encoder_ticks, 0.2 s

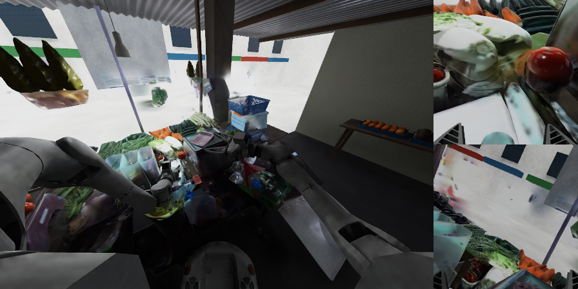R joints -59 -28 -17 -103 9 -1 44, 462 55 371, 46 88 -9, 82 -39 41, 104. L joints -8 42 150 -95 -103 -55 50, 522 326 120, 90 18 -41, 20 -98 -1, 70. Base. Camera -99 25 722, 83 0 -55, 0 -100 0
1378,1727,1852,875,2154,2037,2552,104,1959,2531,3756,970,880,1419,2620,70,0,0,2048

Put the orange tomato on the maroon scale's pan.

1378,1727,1852,875,2154,2037,2552,105,1832,2594,3771,878,805,1565,2544,74,0,0,2048
